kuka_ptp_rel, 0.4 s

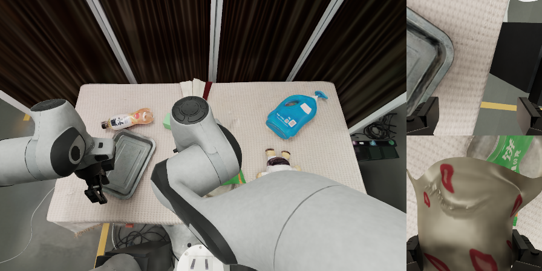R joints 17 -5 20 -146 5 140 49, 352 18 168, -2 1 -100, -87 -49 2, 63. L joints 5 -13 7 -159 2 121 38, 259 305 137, -42 -8 -90, -86 -26 43, 66. Camera 161 -16 842, 39 1 -92, 4 -100 0

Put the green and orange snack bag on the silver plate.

R: PTP_REL {A1 2.15, A2 6.22, A3 1.52, A4 6.41, A5 -3.51, A6 -0.59, A7 6.63}
R: GRIP(45.0)
L: PTP_REL {A1 4.35, A2 0.21, A3 3.80, A4 0.12, A5 4.66, A6 0.26, A7 4.36}
L: GRIP(66.1)
